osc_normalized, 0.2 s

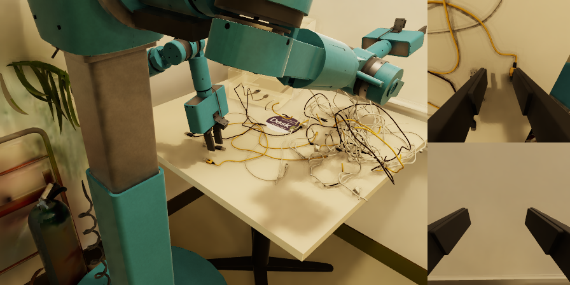R 897 -254 319, 99 -4 15, -6 -99 11, 71. L 291 -9 56, 9 -16 -98, -97 -24 -5, 33. Camera -332 -653 616, 59 61 -53, 72 -69 0

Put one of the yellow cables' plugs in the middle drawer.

[0.000, 0.000, 0.000, 0.000, 0.000, 0.000, -1.00, -0.115, -0.024, 0.015, 0.006, 0.049, -0.148, 0.09]
